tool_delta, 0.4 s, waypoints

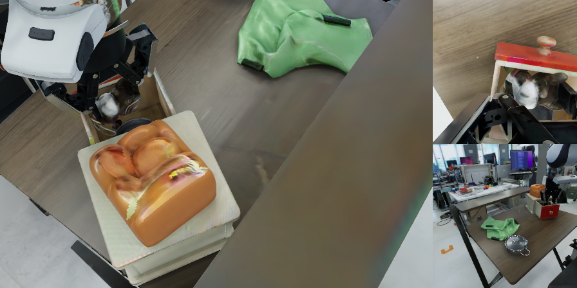R -131 472 296, 0 100 0, 83 0 56, 52. Camera 562, 0 89 45, 100 0 0

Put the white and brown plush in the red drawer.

R496502521501500503459
